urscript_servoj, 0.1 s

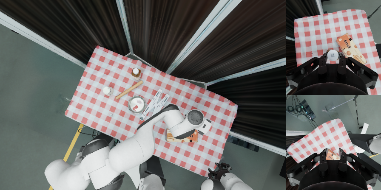R joints -13 -22 -24 -149 -11 129 47, 328 -493 245, 0 0 -100, -86 50 0, 42. L joints -29 44 -18 -80 -6 132 18, 529 -314 162, -8 -33 -94, -98 19 1, 38. Camera 531 37 1143, 4 2 -100, 37 -93 0
servoj([-0.2231, -0.3772, -0.4151, -2.6002, -0.1903, 2.2449, 0.8228]) # right
rq_move(130) # right
servoj([-0.5065, 0.7656, -0.3193, -1.4018, -0.1120, 2.3094, 0.3228]) # left
rq_move(142) # left

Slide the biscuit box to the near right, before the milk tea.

servoj([-0.2222, -0.3772, -0.4160, -2.6003, -0.1905, 2.2449, 0.8230]) # right
servoj([-0.5104, 0.7755, -0.3173, -1.4078, -0.1088, 2.3288, 0.3243]) # left
rq_move(255) # left
